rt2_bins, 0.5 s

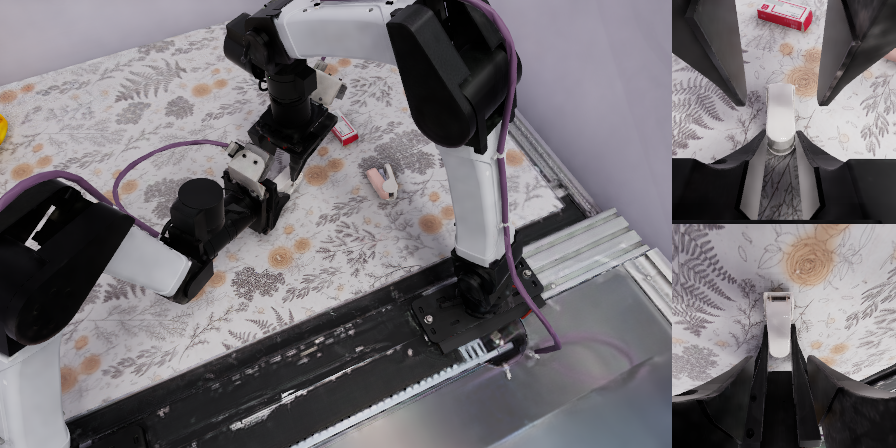R 317 -115 72, 1 -1 -100, -84 -53 0, 51. L 304 -93 21, 51 -82 -26, -85 -52 0, 27. Camera -124 -12 690, 43 -19 -88, -41 -91 0

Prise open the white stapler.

0 128 129 112 128 127 130 112 128 128 128 128 128 128 222
